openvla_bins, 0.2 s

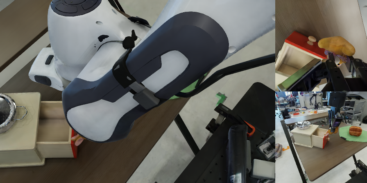R -106 76 734, -7 57 82, 52 72 -46, 24. Camera 816, 0 -53 -85

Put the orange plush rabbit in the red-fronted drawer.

113 119 130 133 153 143 0
